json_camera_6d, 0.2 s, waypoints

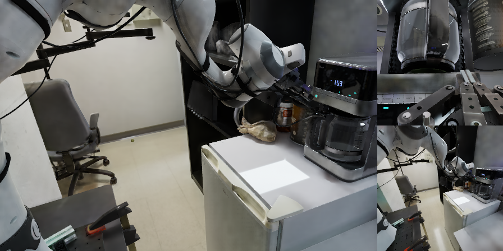R 393 -93 802, 77 43 47, -30 -39 87, 0. Camera 518, -7 -91 -41
{"arm": {"position": [0.393, -0.093, 0.802], "rotation": [-0.557, 0.812, 0.171, -0.304, -0.391, 0.869], "gripper": 0.000}}

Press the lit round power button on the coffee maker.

{"arm": {"position": [0.402, -0.094, 0.807], "rotation": [-0.567, 0.808, 0.158, -0.282, -0.371, 0.885], "gripper": 0.000}}
